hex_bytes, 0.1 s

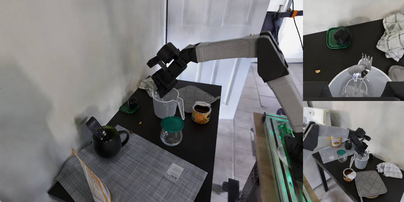R 43 439 682, -48 79 38, 59 -3 81, 29. Camera 558, -2 57 82, 100 3 0

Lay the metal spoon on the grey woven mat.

7F580280D8037F78139CA
